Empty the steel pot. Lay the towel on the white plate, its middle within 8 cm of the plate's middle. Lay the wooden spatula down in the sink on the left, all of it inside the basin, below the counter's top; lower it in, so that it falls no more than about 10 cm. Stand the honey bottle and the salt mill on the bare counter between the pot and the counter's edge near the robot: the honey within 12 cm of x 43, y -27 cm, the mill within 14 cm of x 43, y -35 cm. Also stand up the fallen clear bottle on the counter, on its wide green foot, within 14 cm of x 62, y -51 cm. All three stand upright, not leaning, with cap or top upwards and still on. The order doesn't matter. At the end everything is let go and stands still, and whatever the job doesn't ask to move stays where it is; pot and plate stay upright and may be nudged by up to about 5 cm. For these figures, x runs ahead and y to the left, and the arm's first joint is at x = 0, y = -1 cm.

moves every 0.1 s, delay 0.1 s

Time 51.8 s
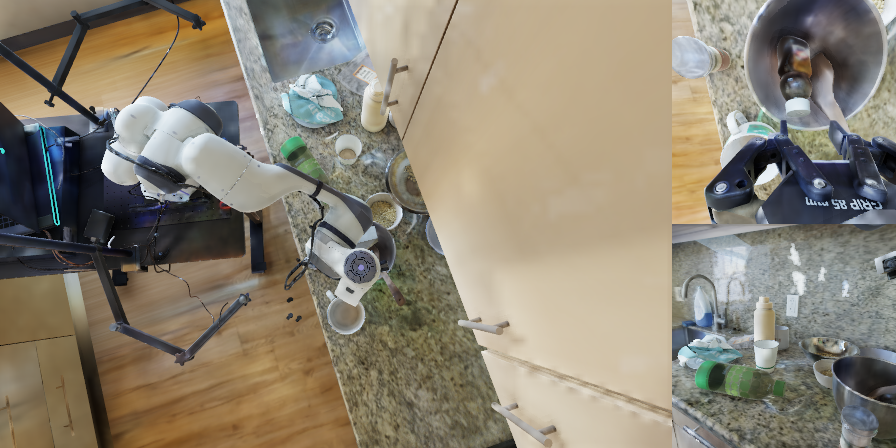C580 R519800268505600504597494522052e418706329

R508538507492508519500
R510532500492506515500
R511530493493505511500
R508527488494504507500
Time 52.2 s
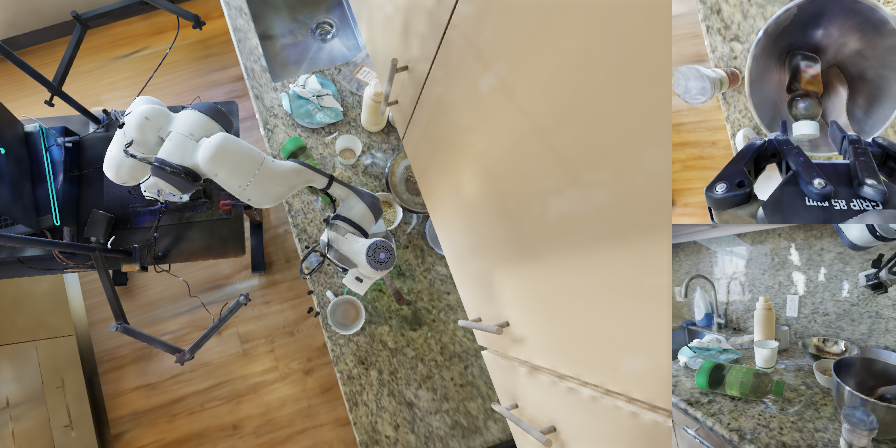C580 R519809273491600502598509518052e423711330

R505524484494503505500
R503523484495503504500
R503517486495502503500
R505515487495502502500
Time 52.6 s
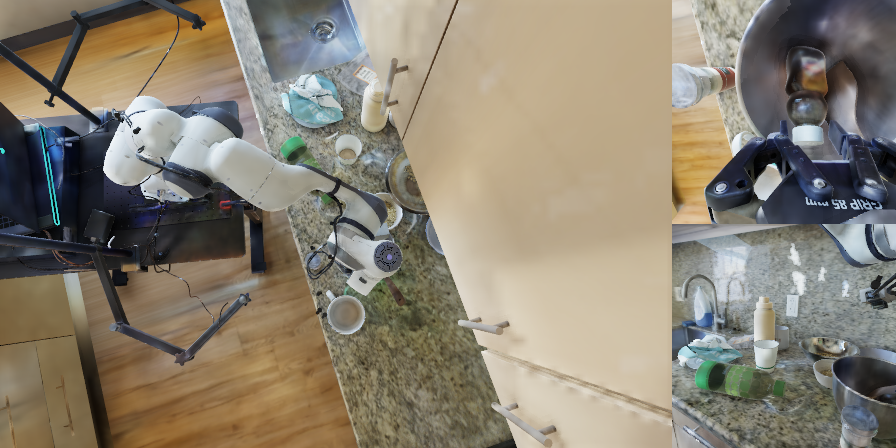C580 R519815271487599502598512516052e426716329

R505513487495502501500
R506513486495501501500
R506512487495501500500
R507512486495501500500
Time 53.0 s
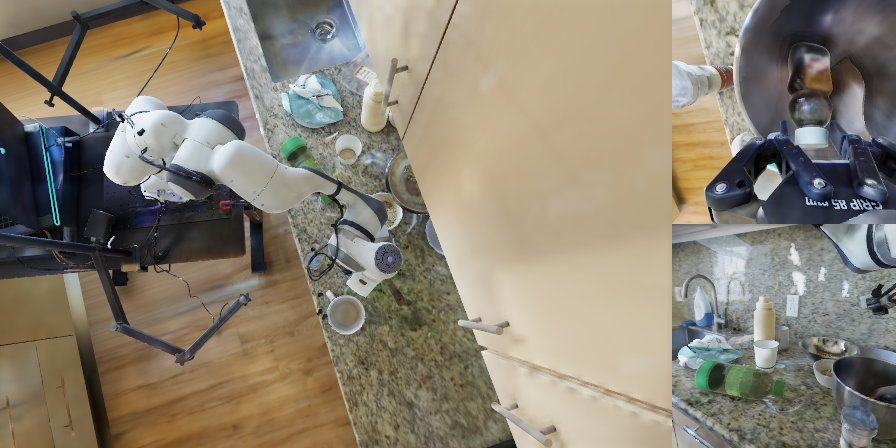C580 R518817271486599501598513516052e427717329

R508513485495501500500
R508514484495501500500
R508513485495501500500
R508512486495501499500
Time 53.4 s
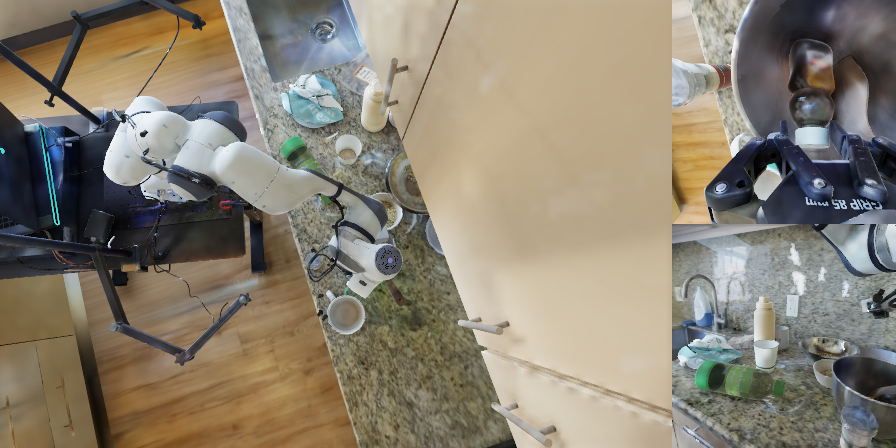C580 R518819270486599501598514516052e428718328

R508510487495501499500
R508508488496501499500
R508506489496501499500
R508506489496501499500
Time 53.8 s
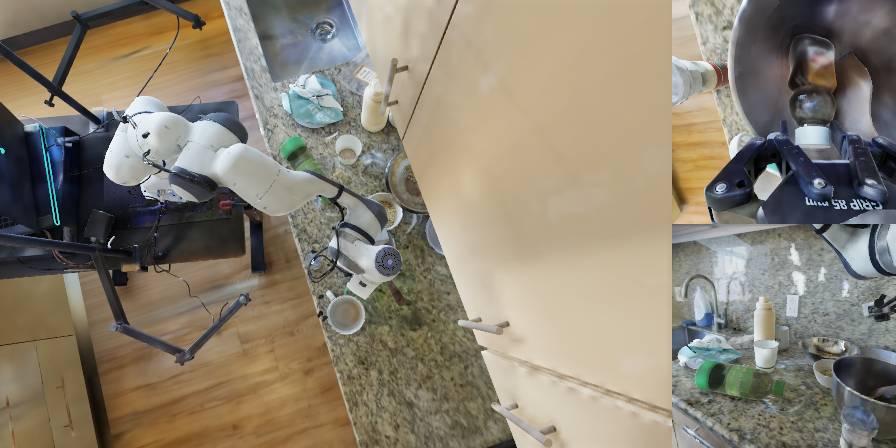C580 R518820269486599501598514516052e428719328

R507506491496501500500
R505505494497500500500
R503503496
R502502498
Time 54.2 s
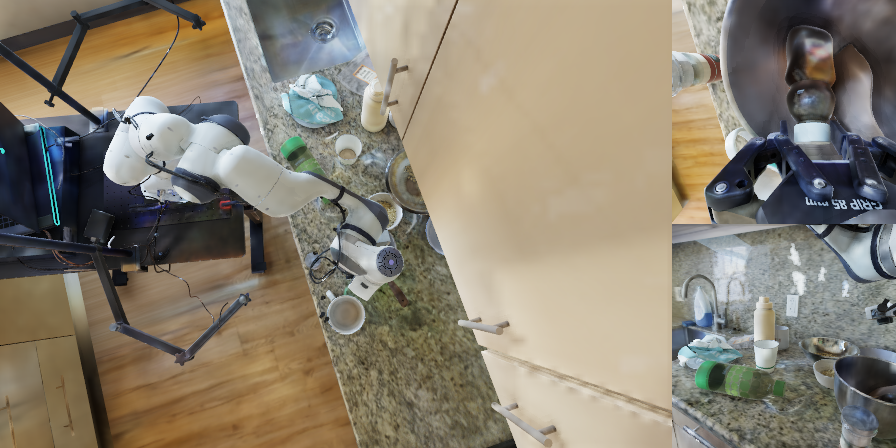C580 R520821267487599498598513515052e429721327

hold
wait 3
R502501499
R504501497
R504501497
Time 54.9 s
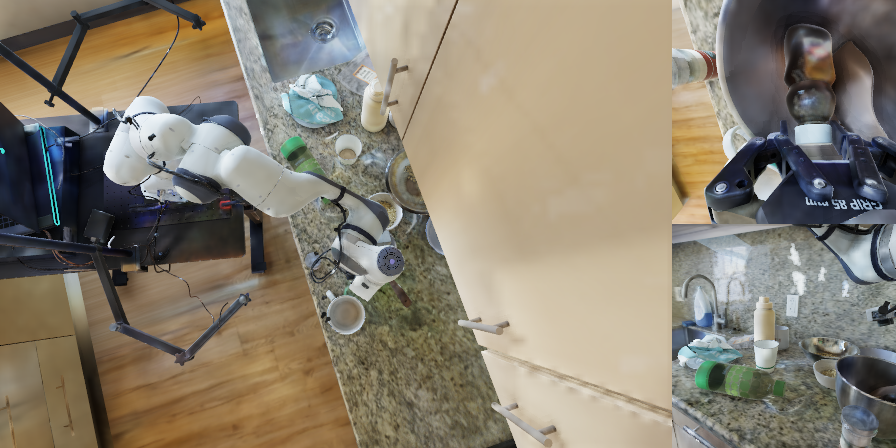C580 R520821266487599497598513515052e429721327

R503501498
hold
hold
R499499500501501501460
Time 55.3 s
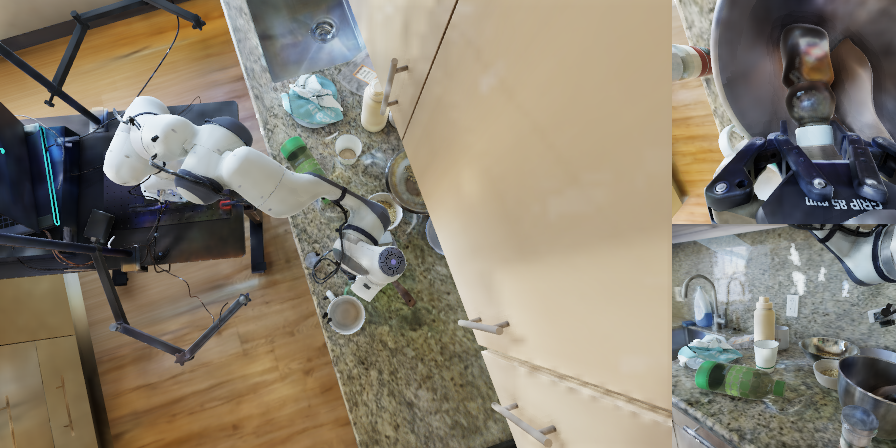C580 R521821265487599497598513515052e430723327

R499499501501501501460
R498499501501501501460
R497500501501500501462
R497499501501500501462
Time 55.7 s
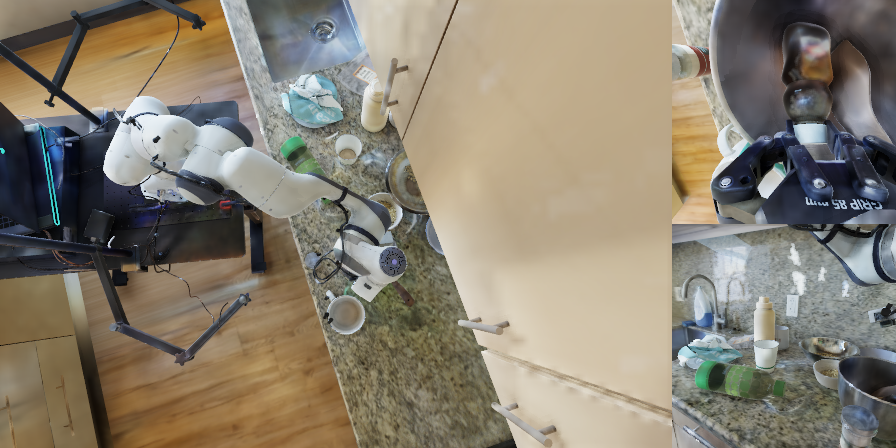C580 R522821265487599497598513514039e430723327

R497499501501500501462
R497499501
R497500501
R498500501
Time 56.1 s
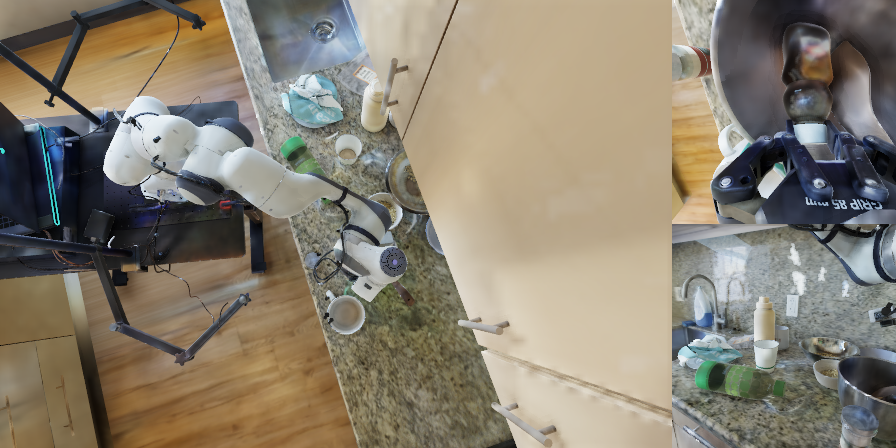C580 R522821265486599497598514514039e430723327

R498500501
R498488504495501499490
R498476507490503499490
R497460512483505498490
R497445518477506496490
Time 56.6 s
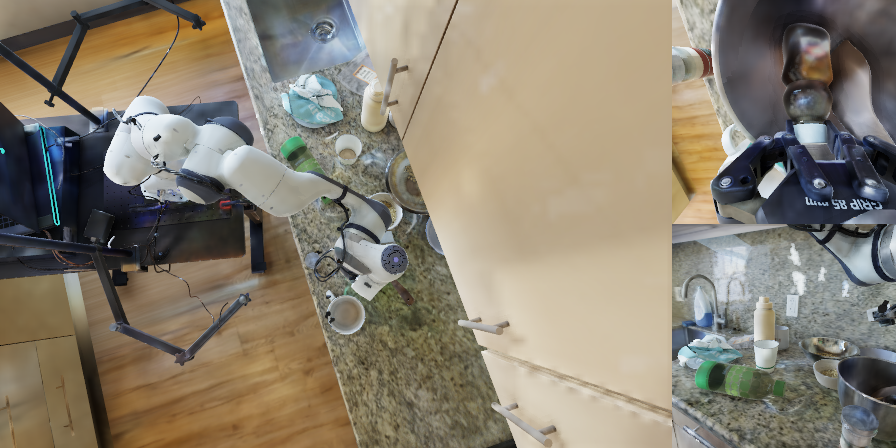C580 R521819265485598491598516511039e430721330

R494437524475506495490
R488435528475506494490
R481440529475506493490
R477446528475506493490
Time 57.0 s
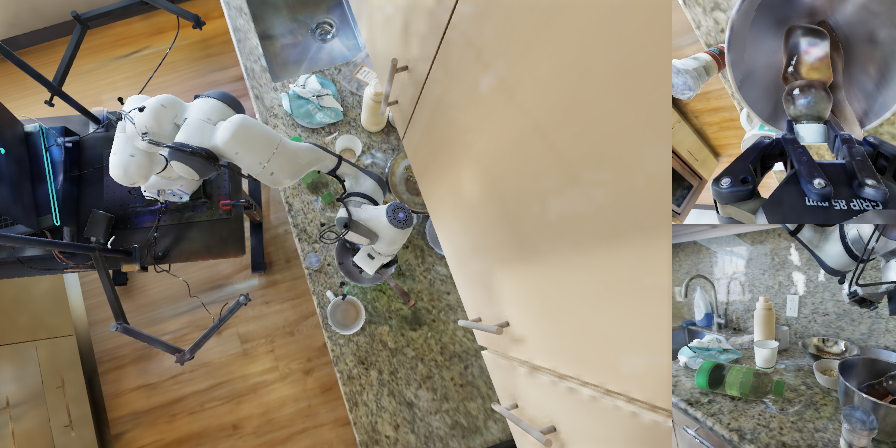C580 R522802270485592465599516499039e426711342

R474452529476506493490
R473456530477505493490
R474458530477504492490
R474458530477504493490
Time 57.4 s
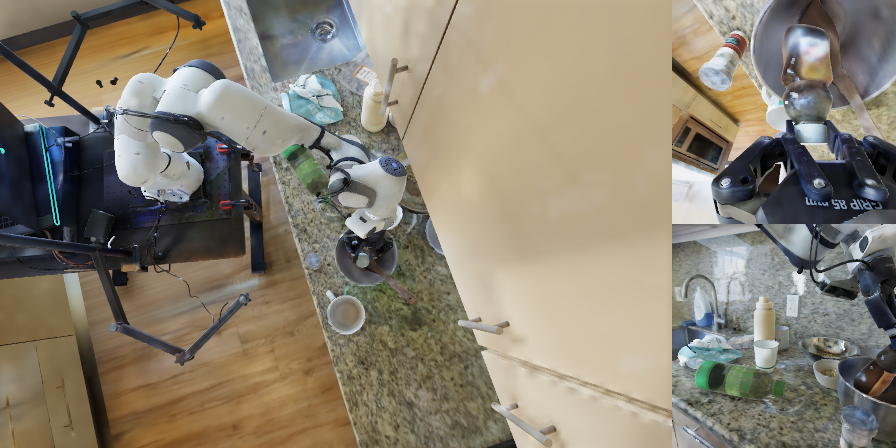C580 R517789276483580442599511487039e419702354

R470459531478505493490
R466459532479507495490
R460465530484509496490
R455472528488511496490
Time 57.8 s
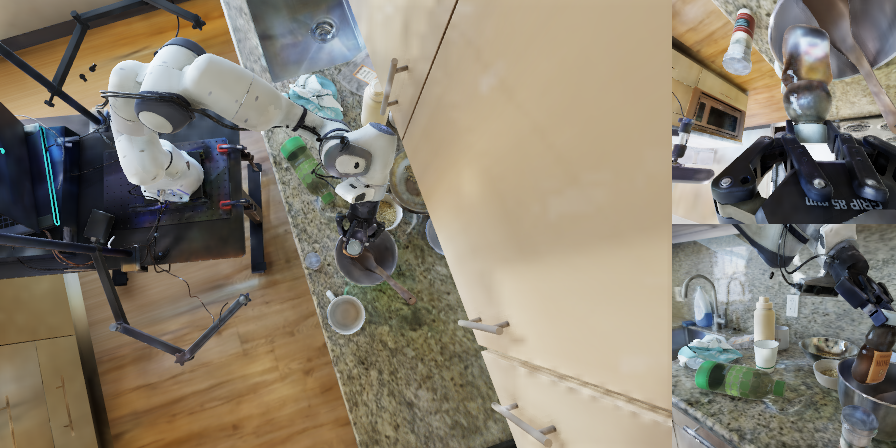C580 R509778284479563425597503476039e413696361

R456478523492510497490
R456485519496510497490
R459490516499509497490
R463493514500508498490
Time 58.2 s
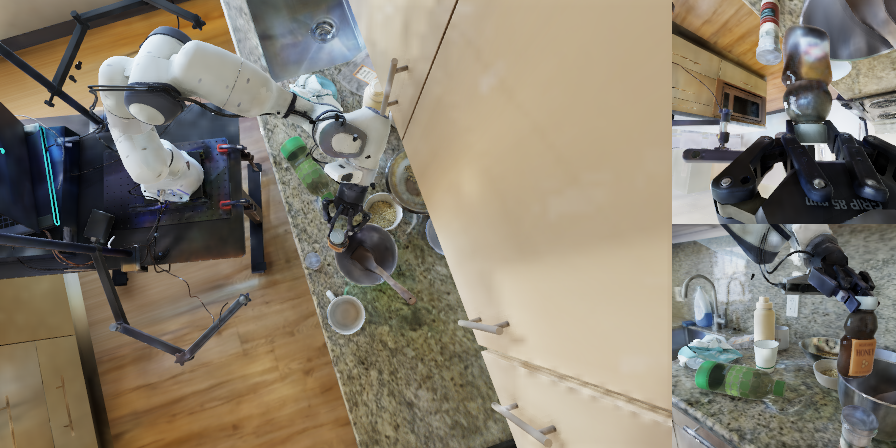C580 R497774289469557424592499462039e408693364

R468494513501506498490
R474496513502505498490
R481497512503503498490
R483498512504502497490
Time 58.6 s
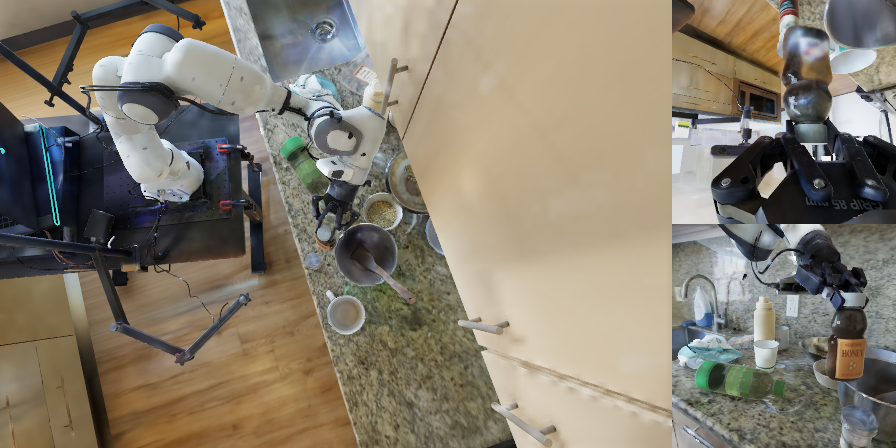C580 R490772290463555425589498454039e406691363

R485499512504501497490
R484499512504501497490
R484499513504502498490
R484499513504502498490
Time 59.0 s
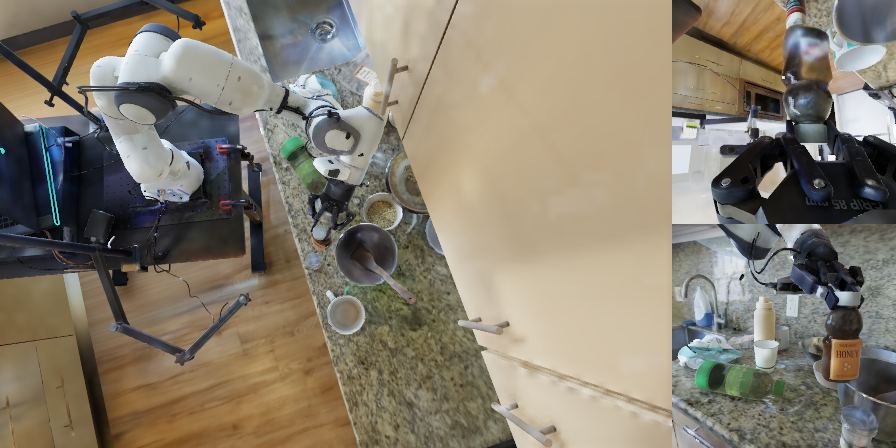C580 R487772291460555427587498451039e405691363

R485499513504502498490
R488499511504500498490
R491499510504499498490
R493499509504499497490
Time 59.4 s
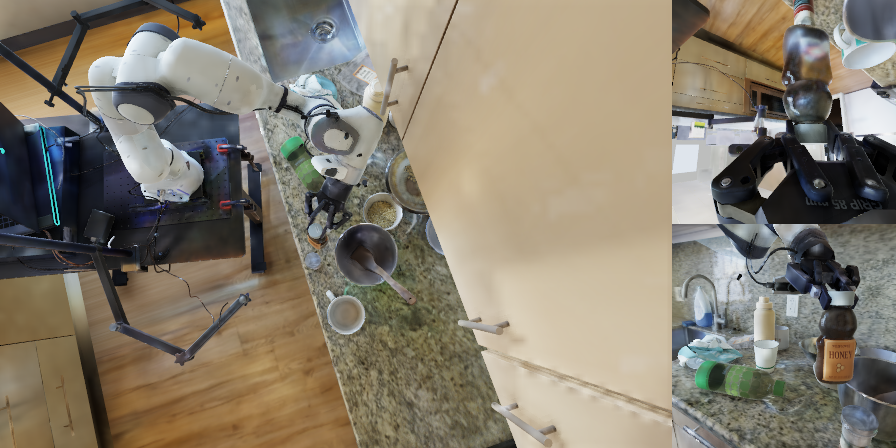C580 R485772292458555428586498449039e404690363

R494499509504498497490
R494499509504498498490
R495499509504498498490
R496499508504498498490
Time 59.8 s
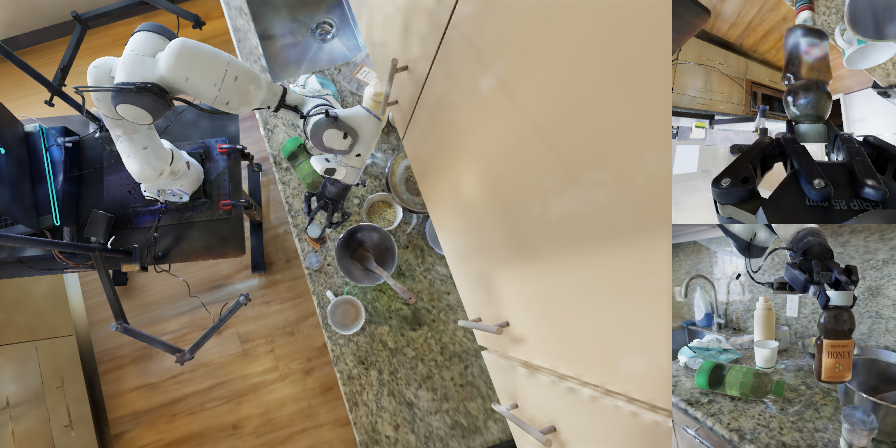C580 R484772293459556428586498449039e403690363

R497500506503499498490
R499500503502499498490
hold
R503502498
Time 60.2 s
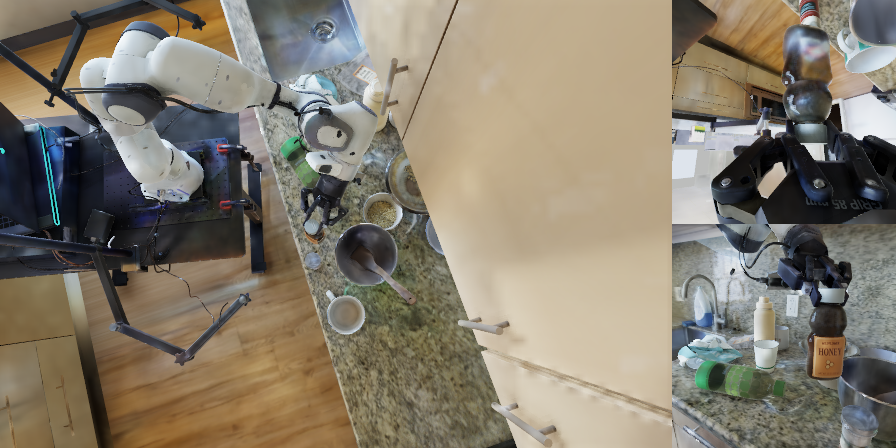C580 R482771295460558429586498450039e400688362

R504503498
R504502498
R503501499
R503500499
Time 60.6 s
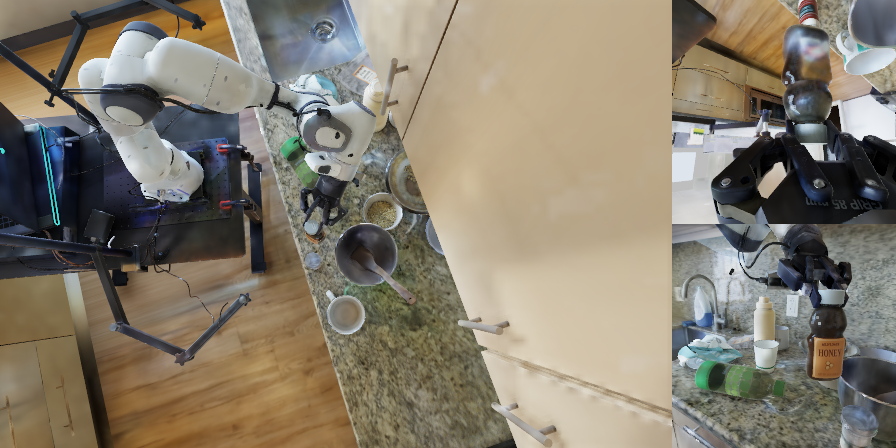C580 R483772295461559430587498450039e400688362

R502500499
R502500499
R502500498
R493507502
R485514505499500502490
R483527506
R484538505
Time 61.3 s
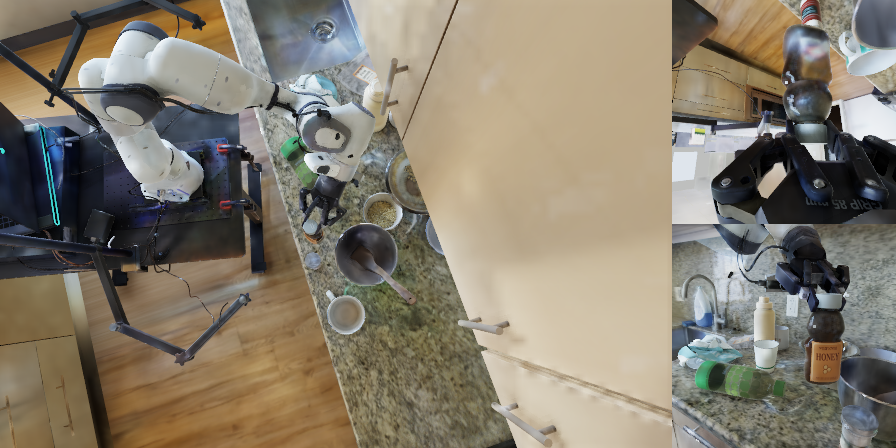C580 R480775295460558430586498449039e400688362

R486543504
R491547502
R494548502
R497547501
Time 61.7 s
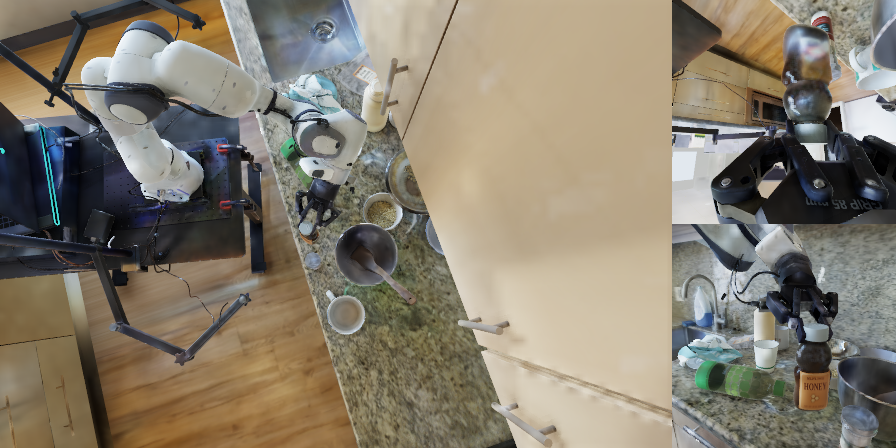C580 R477789296461558429587498450039e402689363

R498535500
R499531500
R499527499
R499525500
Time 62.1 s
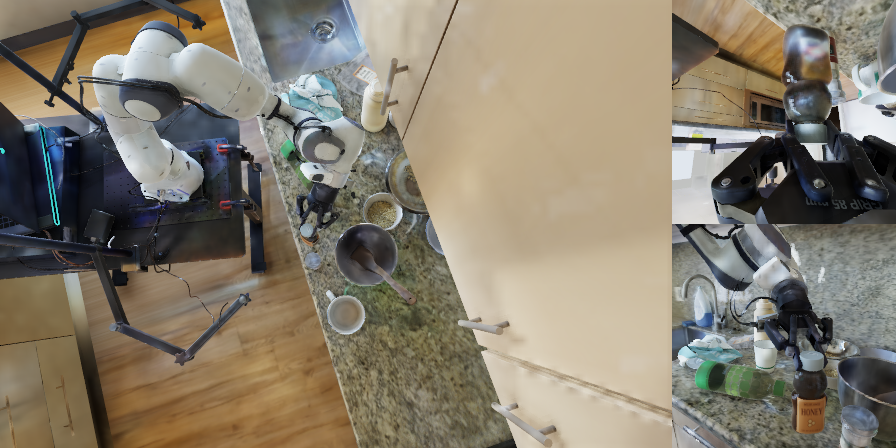C580 R477799297461557428587498451039e407692366

R498522500
R498520500
R497517500
R497515500
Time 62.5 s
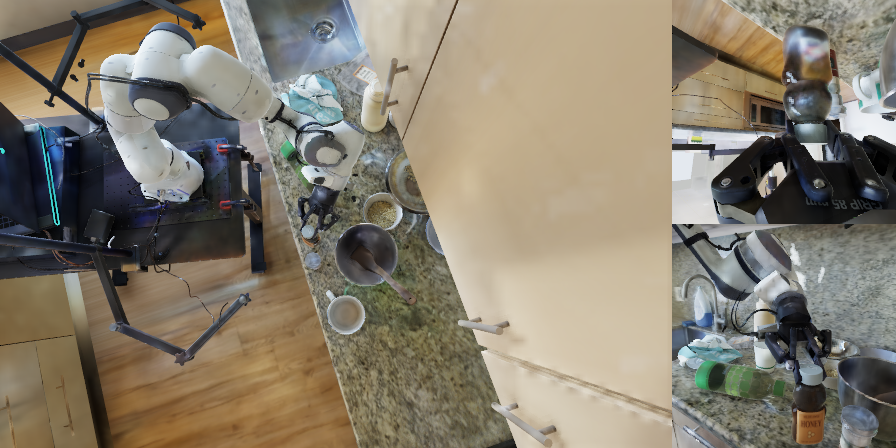C580 R477805296461557428587498451039e410695367

R497511500
R497510500
R497510500
R497512500
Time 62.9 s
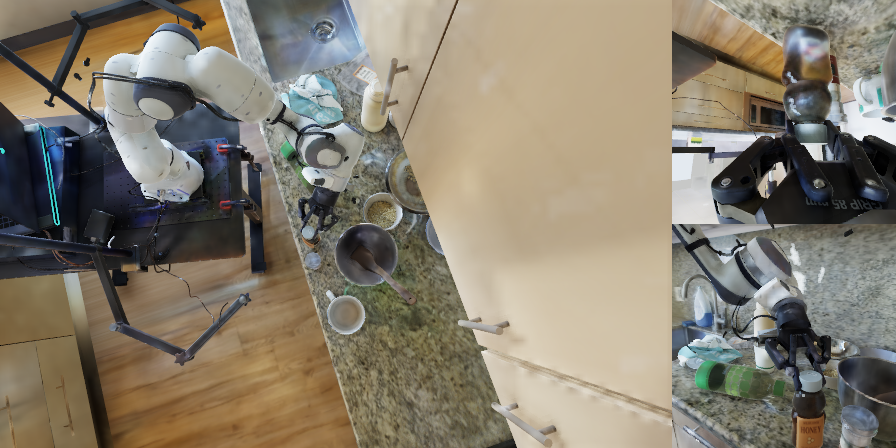C580 R477807296461557428587498451039e412696367

R497510500
R497508500502501501524
R497505501502501501524
R497504501502502500524
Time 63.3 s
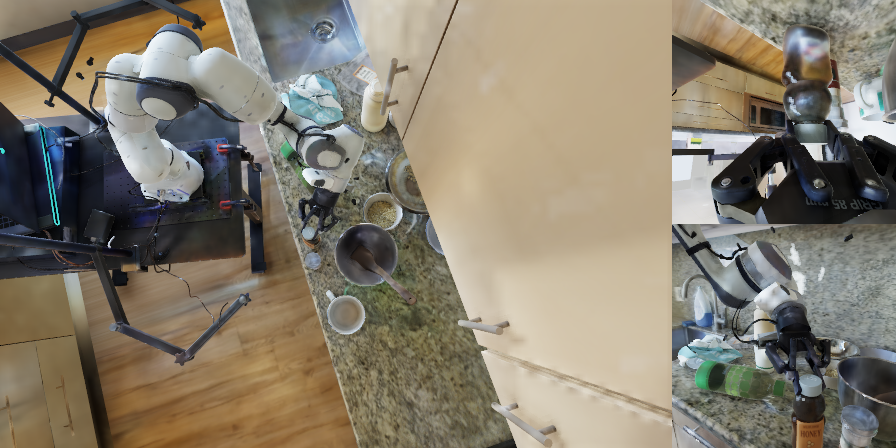C580 R477809296461557428587498451047e412697368

R497503501502502500516
R497503501502502500506
R497503501
R498502501
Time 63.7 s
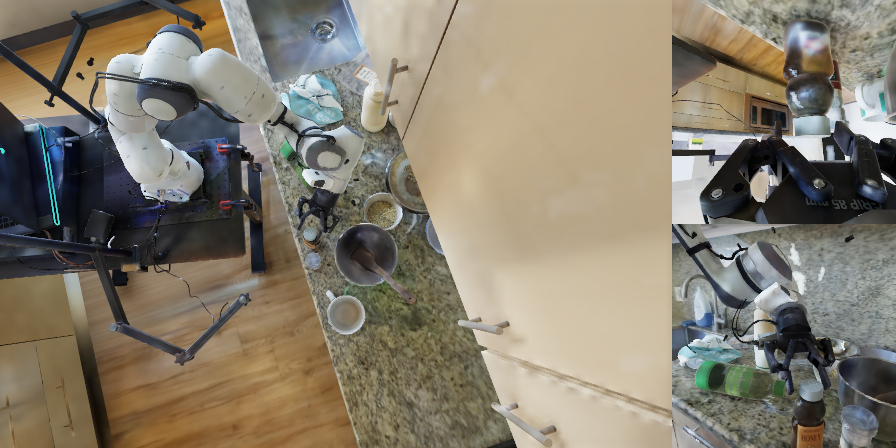C580 R477810296460557429587499450063e413697367

hold
hold
R500499502
hold
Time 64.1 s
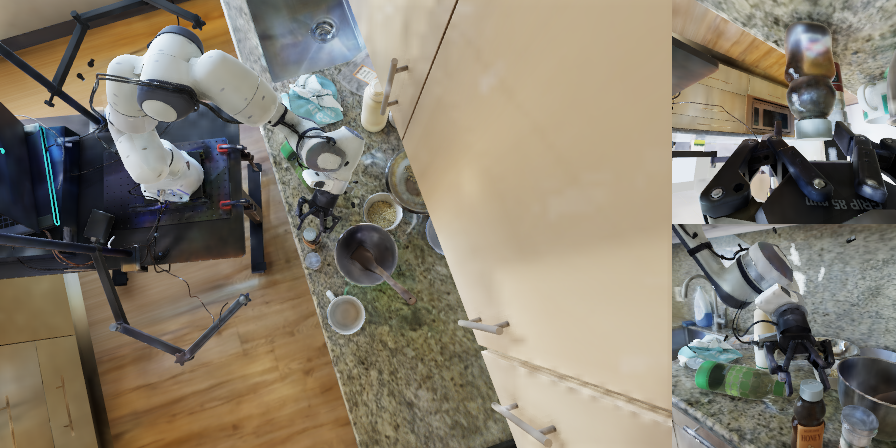C580 R477810296460558429586499450063e413697367

hold
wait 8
R503491507
R508482515
R519472516502496505493
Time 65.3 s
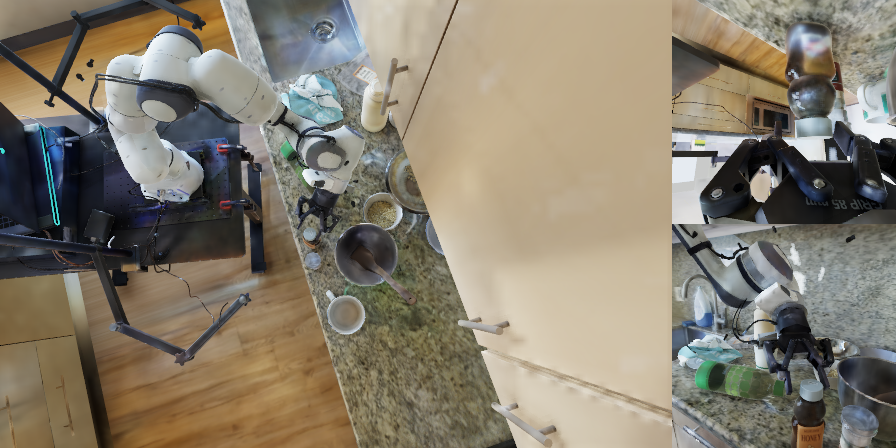C580 R477809297459558429586499449063e412696367

R528465514504492509493
R532468501507488514500
R532475488508486517500
R532482478509485518500
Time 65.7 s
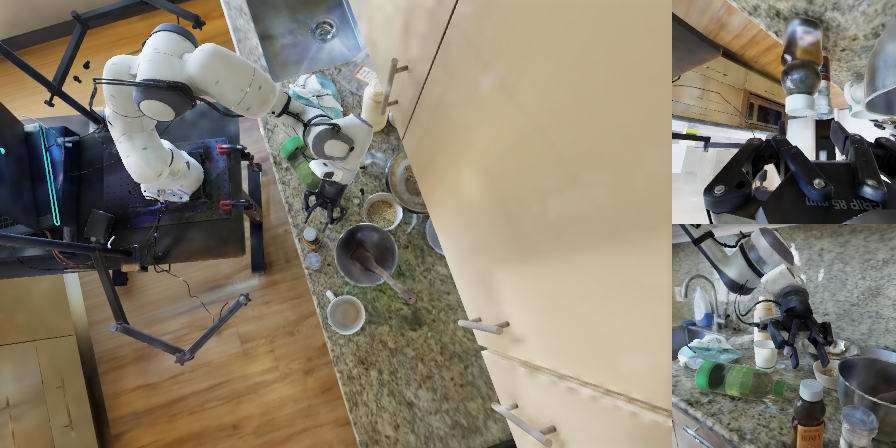C580 R485798300461558429590511459056e412696366

R533487472509484518500
R536490470509482517500
R539491470509481516500
R543492470510479514500
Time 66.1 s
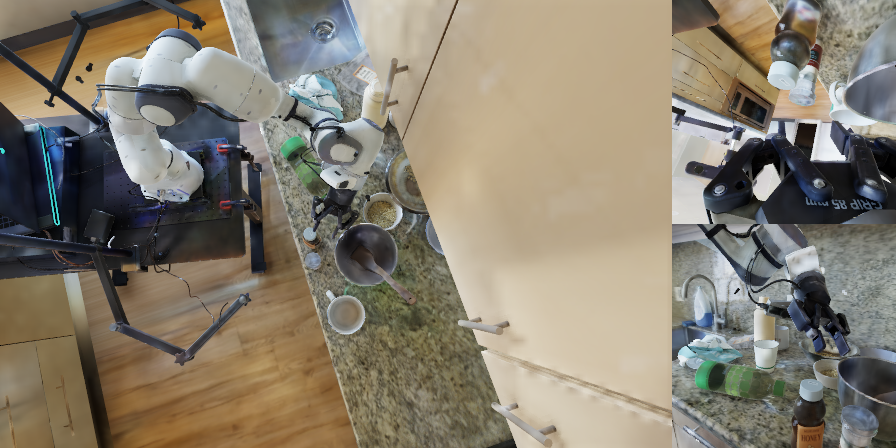C580 R491792292462560430592530475056e413696363

R547493469511478512500
R549495469512477510500
R550496469513476507500
R550498471514477504500
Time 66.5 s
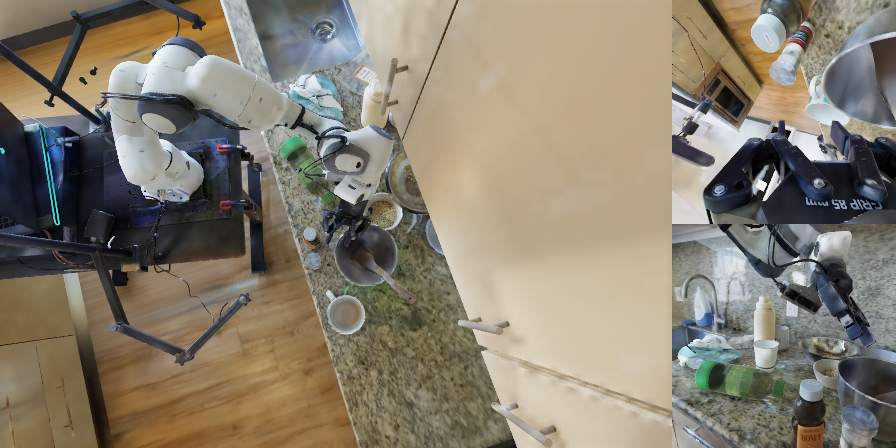C580 R502787284470566431591541500056e415697359

R549500472515477502500
R548501474515478500500
R547502476515478498500
R546502478516479495500
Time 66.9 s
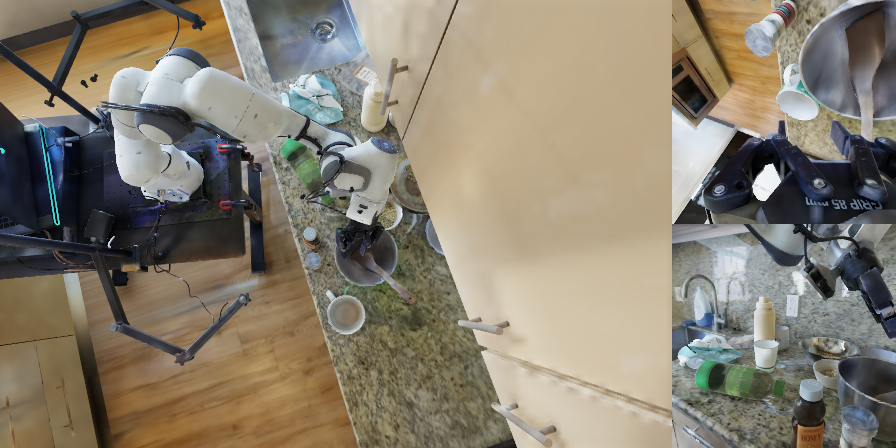C580 R514785276484577438589539525056e415698353

R546503480516479494500
R544504481516480492500
R542505482516482491500
R533507487511486493500
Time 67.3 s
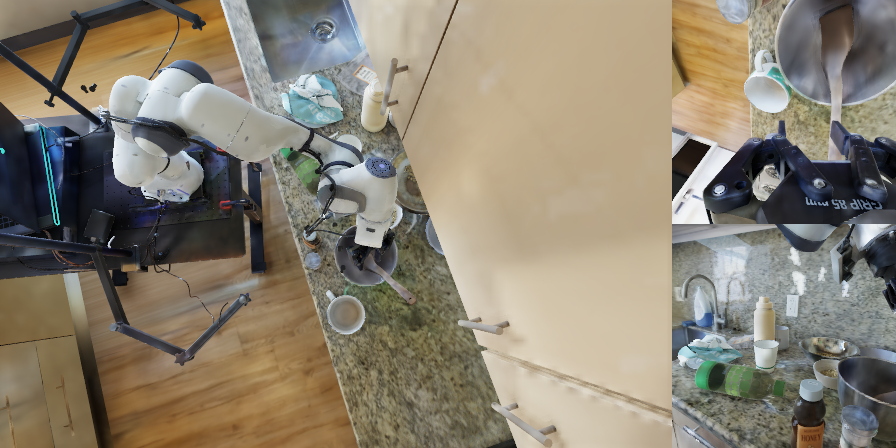C580 R524782270501588453585524547056e415698346

R530509488509488493500
R529511491508489494500
R529513493508490494500
R527513491507491495500
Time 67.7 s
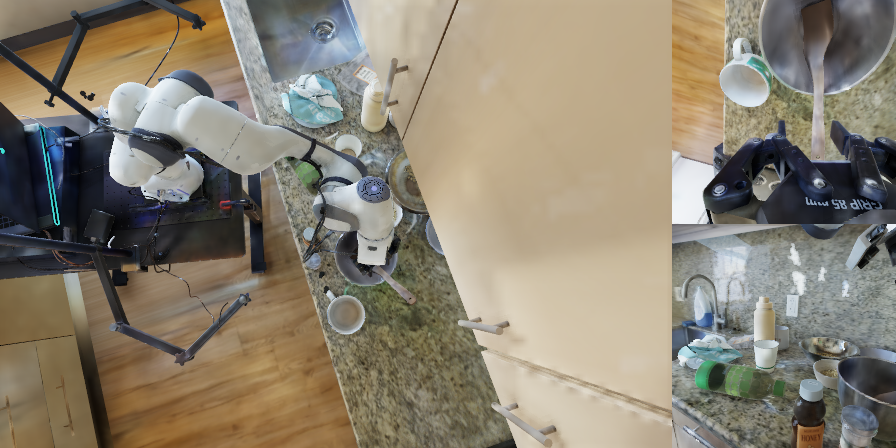C580 R530781268512592463581513557056e414698341

R525514490505492495500
R523514490504493496500
R522515491504494496500
R521515492504494496500
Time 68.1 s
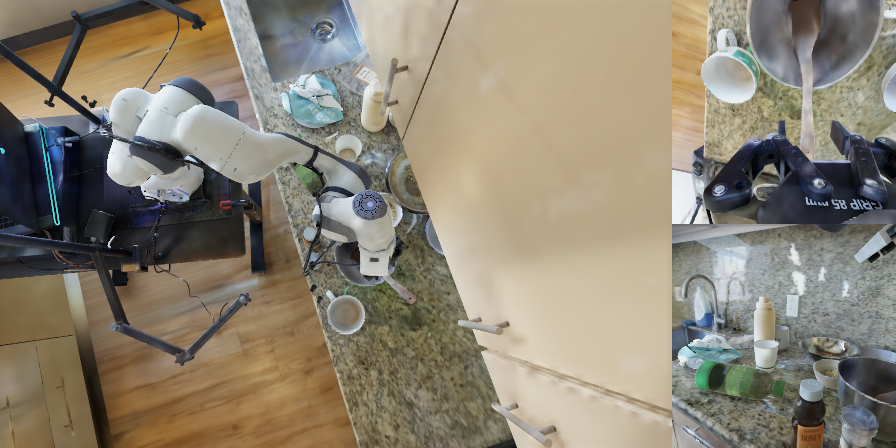C580 R533780266518594470578505562056e415700338

R521515492504494496500
R517515492502496497500
R515516493501497498500
R513516495
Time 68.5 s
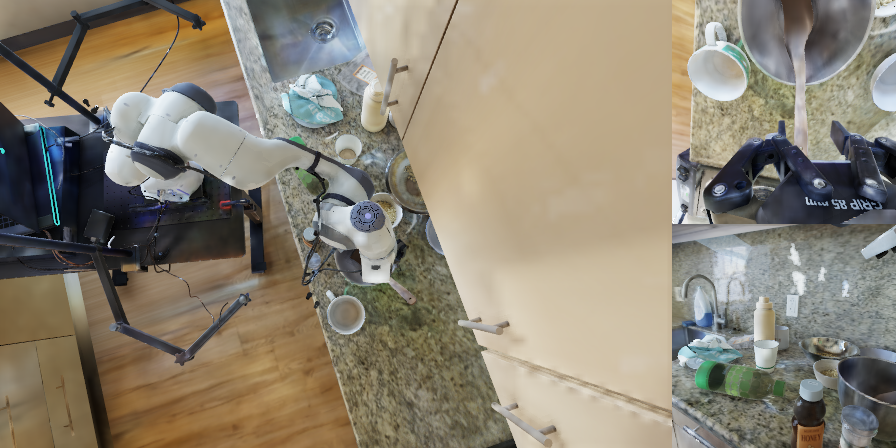C580 R536780265522594475576500565056e415701336

R512516496
R511516496
R510516495
R509515495
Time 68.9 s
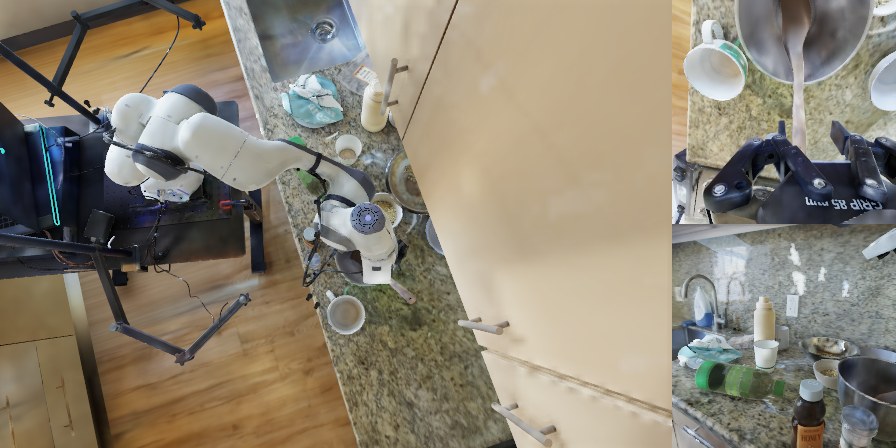C580 R537781265522594475575499566056e416702335

R507511496
R504505498
hold
R499496500
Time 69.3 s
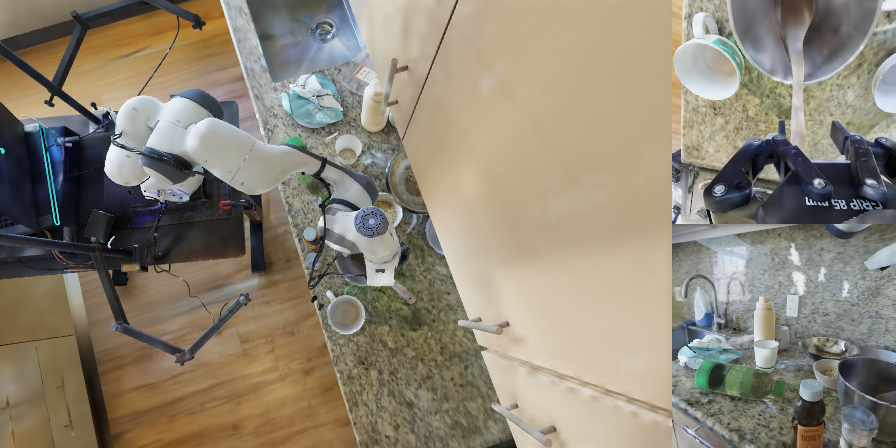C580 R539785264523594475575500566056e418704334

R498496501
R497498501
R496499502
R496500502
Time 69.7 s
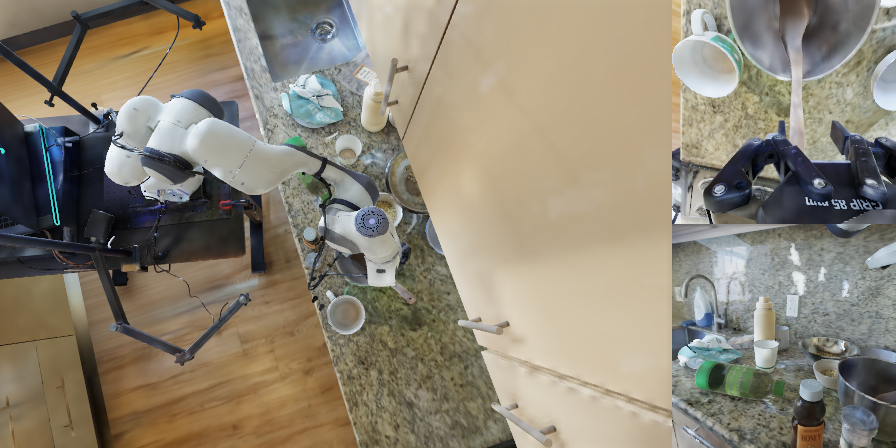C580 R540784264523594475575499566056e419704334

R496500502
R496500502
R496500502
R496500502
R498510498
R500521495
R503533491
R508541487
R512540485
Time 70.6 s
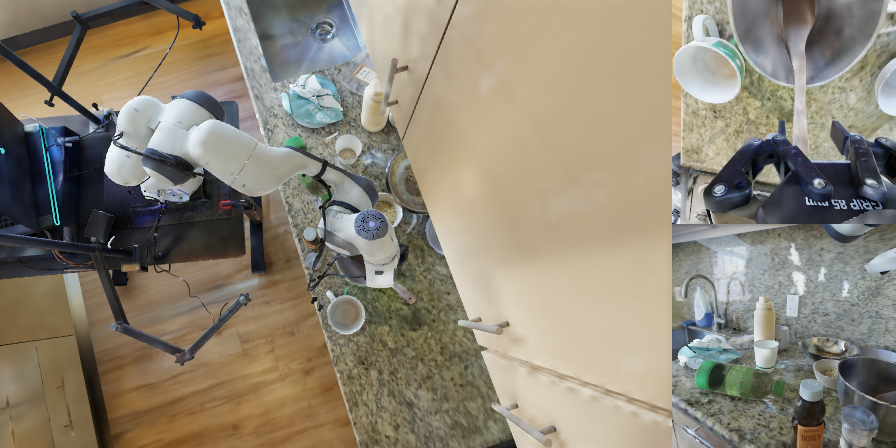C580 R538790263521595476575500566056e420706333

R514537486
R515531488
R517526489
R518523489
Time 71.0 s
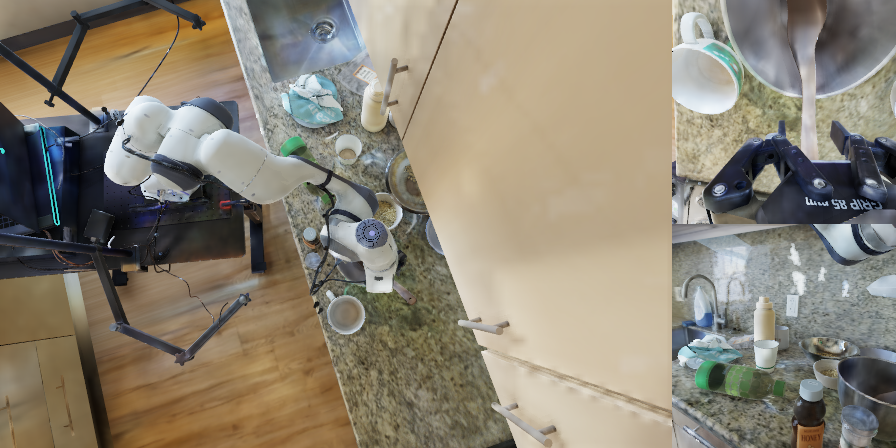C580 R539800260521595476575500566056e423710332

R518522489
R516516490
R515510492
R514506493
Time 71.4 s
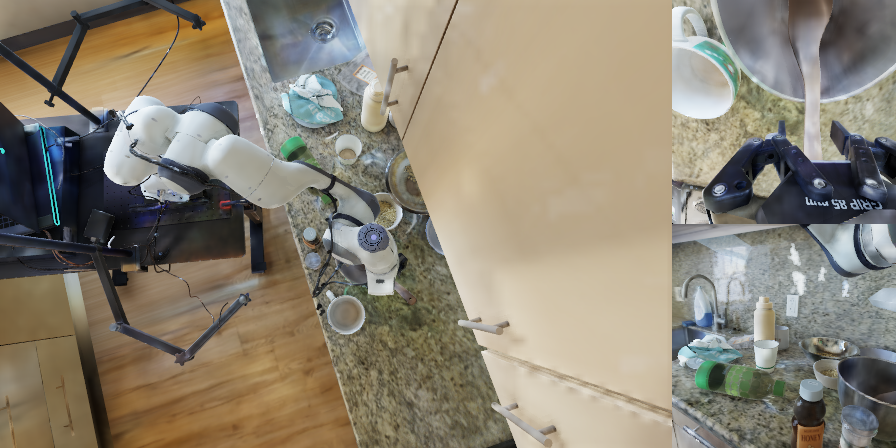C580 R540805259521595476575500566056e425713331

R513503495
R512503495499499498460
R512503495499499498460
R510504496499499499460
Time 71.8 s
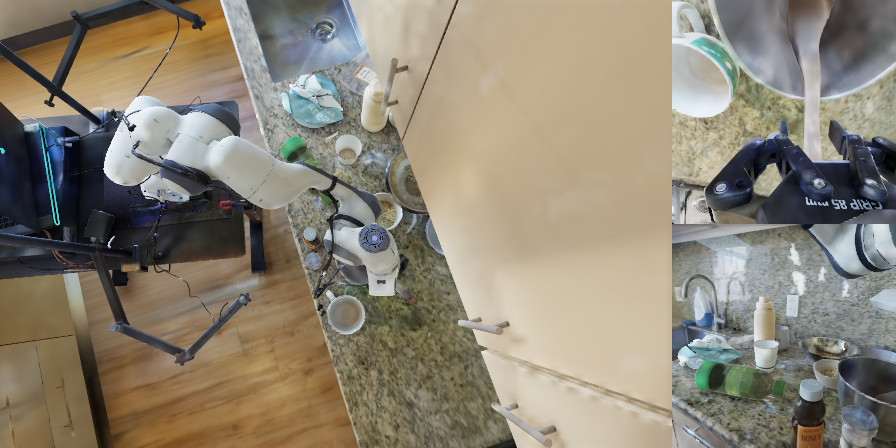C580 R541805258522594475575500566042e425714330

R507504497499499499460
R505503498499499499469
R502501499500500500479
R500500500500500500480
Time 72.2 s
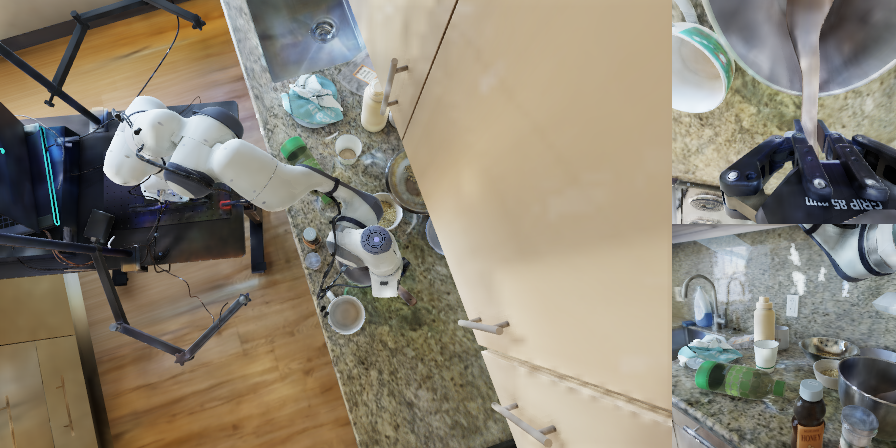C580 R543806257523594475574500567021e426715329

R499500501500500500480
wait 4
R497489501502500502490
R496478501504500503490
R493458502507500506490
R490441502510500509490
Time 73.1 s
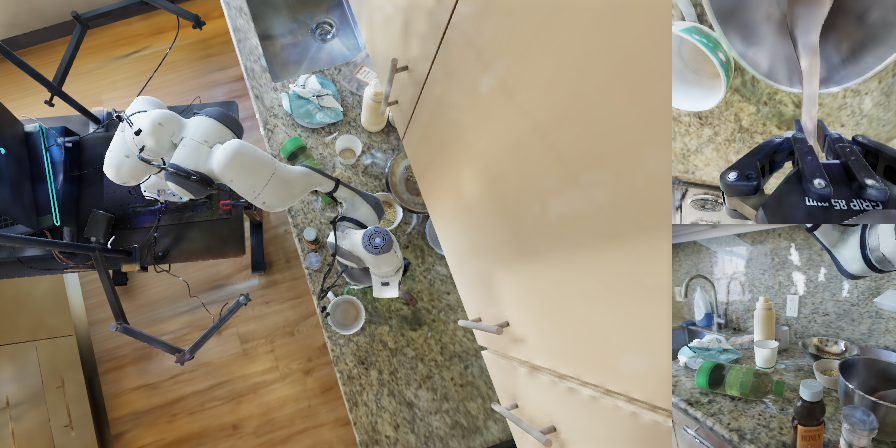C580 R543803257521595477575500567021e426716328

R479431506514499511490
R470428510517499511490
R462441513518499510490
R458455515517498509490
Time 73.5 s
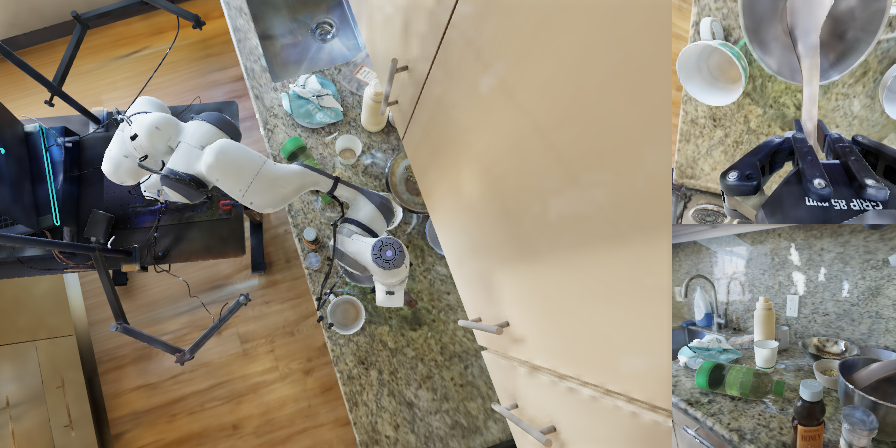C580 R537784259512599491575497567021e424715326

R457467516516498508490
R459475517515498507490
R463479517513499507490
R467481516511499506490
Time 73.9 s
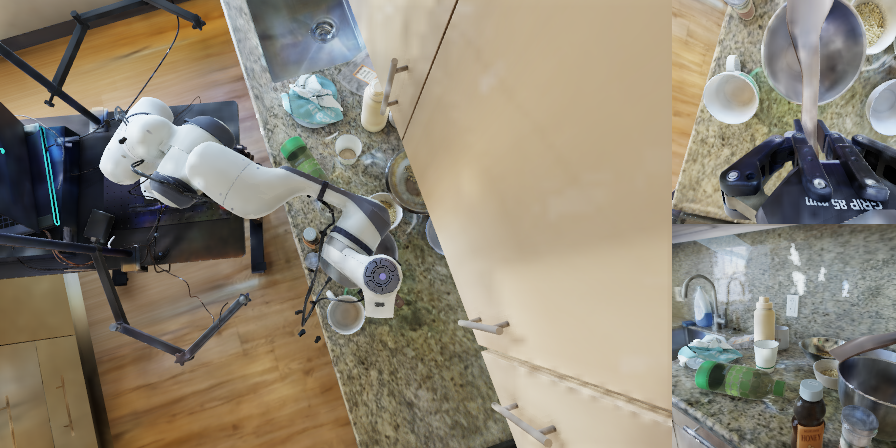C580 R526777261506600506574492567021e421713323

R471482515510499505490
R475484514508499504490
R479486512506500504490
R481487511505500503490
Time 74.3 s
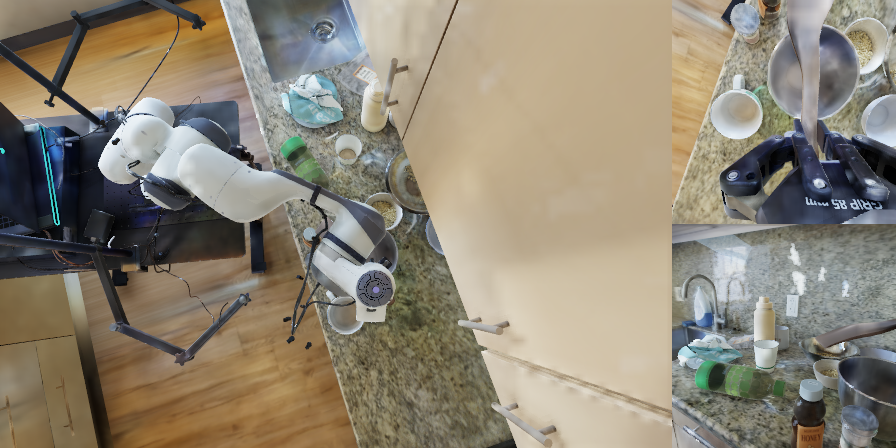C580 R521774263503599513573489567021e419711321

R482487511505500503490
R482487511505500503490
R481487511505500504490
R481487510505500504490
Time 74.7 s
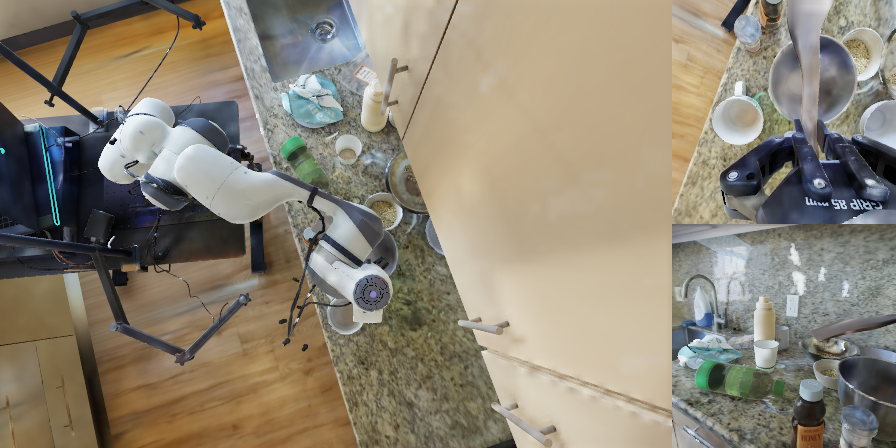C580 R518773264501599516573488567021e418711321

R483487509504500503490
R486488508503500502490
R488489508503501502490
R489490508502501502490
